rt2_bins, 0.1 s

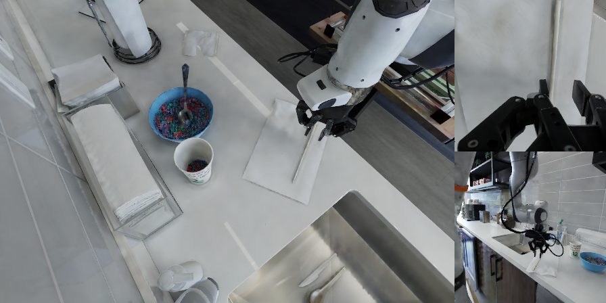R 479 85 228, -1 1 -100, -50 87 1, 32. Camera 837 218 739, -24 -37 -90, -83 55 0

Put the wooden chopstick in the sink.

0 127 127 123 128 128 128 161
